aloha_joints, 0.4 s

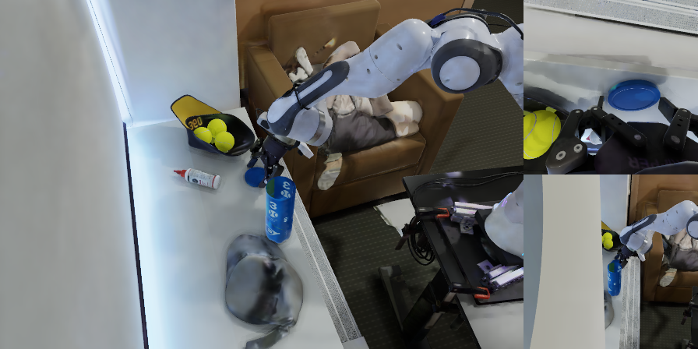R joints -36 51 10 -95 58 160 -102, 666 -313 6, 52 16 -84, -29 96 0, 88. Camera 748 521 973, -8 -65 -75, -99 12 0
[-0.622, 0.894, 0.168, -1.659, 1.006, 2.792, -1.780, 1.00]

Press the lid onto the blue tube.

[-0.623, 0.895, 0.170, -1.658, 1.009, 2.793, -1.784, 0.51]
